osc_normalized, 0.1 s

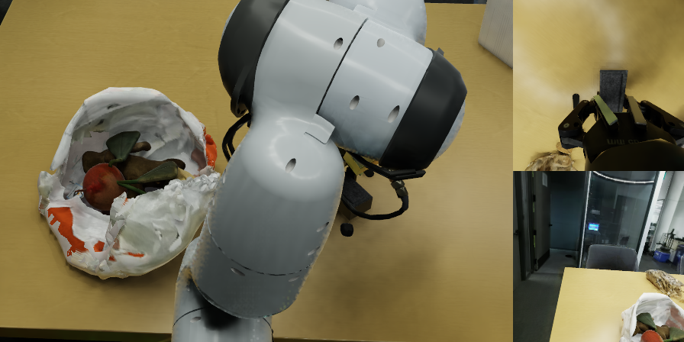R 450 -142 25, -3 0 -100, -64 77 2, 49. Camera -393 -77 967, 68 7 -73, 9 -100 0

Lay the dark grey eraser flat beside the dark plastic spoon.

[0.002, 0.002, -0.001, 0.001, 0.000, -0.004, 0.79]
